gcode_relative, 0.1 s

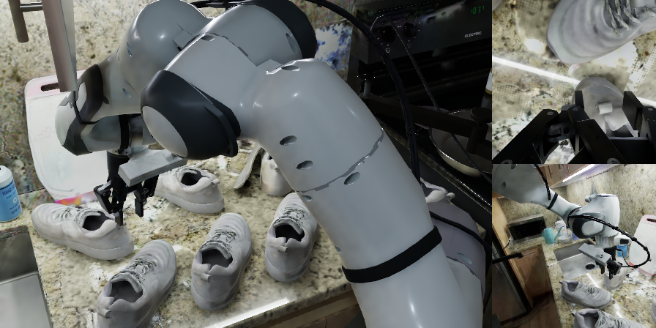R 650 -75 116, 2 9 -100, 13 99 9, 44. Camera -130 476 883, 53 -63 -57, -77 -64 0

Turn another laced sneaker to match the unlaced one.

G91 G1 X9.9 Y1.4 Z1.1 A0.3 B0.7 C1.9 S44.9
